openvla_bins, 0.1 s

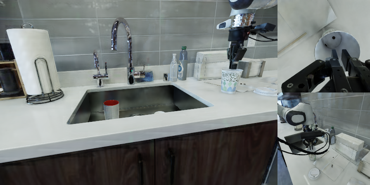R 451 -124 641, 4 95 31, -20 31 -93, 15. Camera 231, -4 -95 -32

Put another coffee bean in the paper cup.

138 122 134 125 131 130 44
